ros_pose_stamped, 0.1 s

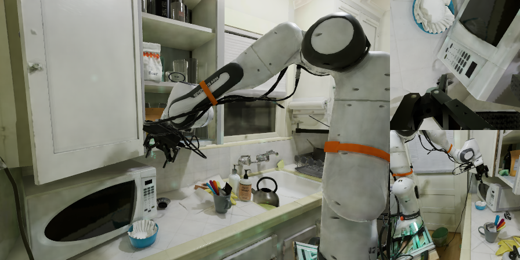R 618 -81 317, 46 -6 -89, 88 16 44, 81. Camera 170 557 519, 39 -92 -9, -92 -39 0
pose: {position: {x: 0.6180, y: -0.0808, z: 0.3173}, orientation: {x: 0.633, y: 0.737, z: 0.131, w: 0.196}}
gripper: {position: 0.0810}

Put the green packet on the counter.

pose: {position: {x: 0.6024, y: -0.1258, z: 0.3903}, orientation: {x: 0.780, y: 0.540, z: 0.269, w: 0.167}}
gripper: {position: 0.0804}
